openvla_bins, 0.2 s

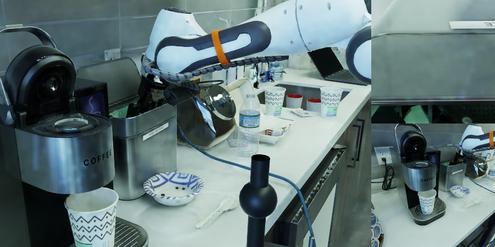R -127 20 1090, -31 84 45, -49 27 -83, 66. Camera 486, 0 -95 -31

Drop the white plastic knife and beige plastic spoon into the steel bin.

128 127 128 128 128 128 190
